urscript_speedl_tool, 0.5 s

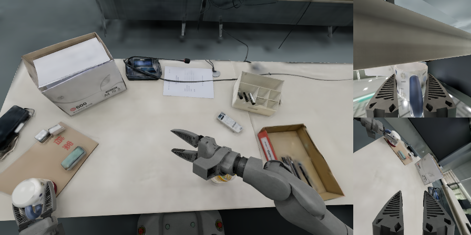R 21 579 167, -73 52 44, -5 -68 73, 74. L -523 686 -12, -48 -6 87, -88 -1 -48, 105. Camera 760, 4 91 42, 100 -5 0

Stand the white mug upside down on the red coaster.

speedl(in_tool([0.000, 0.000, 0.000, 0.00, 0.00, 0.00]), a=5) # right
rq_move(96) # right
speedl(in_tool([0.020, -0.001, 0.000, 0.00, 0.00, 0.00]), a=5) # left
rq_move(90) # left
